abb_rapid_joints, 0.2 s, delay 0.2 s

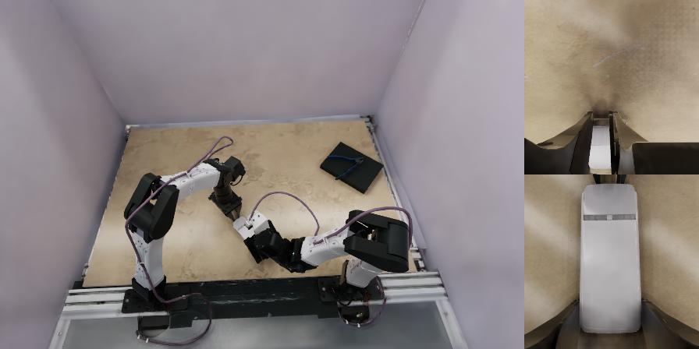R joints 74 87 24 23 26 19, 165 -20 19, 62 51 -60, 63 -77 0, 54. L joints -35 115 80 -54 2 -74, 270 64 22, -3 -1 -100, 62 -78 0, 19. Camera -182 -33 945, 56 -1 -83, -5 -100 -2
T_ROB_R: MoveAbsJ [74.2,86.9,24.2,22.8,25.9,18.6], vmax, fine, tool0;
T_ROB_R: g_MoveTo 53.6;
T_ROB_L: MoveAbsJ [-35.2,115.4,80.0,-53.6,2.1,-74.2], vmax, fine, tool0;
T_ROB_L: g_MoveTo 18.7;

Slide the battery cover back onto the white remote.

T_ROB_R: MoveAbsJ [74.1,87.0,24.1,21.0,24.6,18.7], vmax, fine, tool0;
T_ROB_R: g_MoveTo 13.8;
T_ROB_L: MoveAbsJ [-38.2,115.4,79.8,-56.6,8.1,-75.9], vmax, fine, tool0;
T_ROB_L: g_MoveTo 18.1;
